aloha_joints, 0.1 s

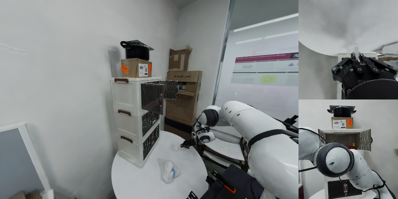R joints -36 78 -8 -76 85 119 -146, 588 -296 71, 62 53 -58, -63 77 2, 20. Camera 71 404 831, 84 -48 -26, -50 -87 -2
[-0.623, 1.354, -0.140, -1.326, 1.488, 2.083, -2.550, 0.23]

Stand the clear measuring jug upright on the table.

[-0.651, 1.414, -0.117, -1.252, 1.516, 2.074, -2.568, 0.00]
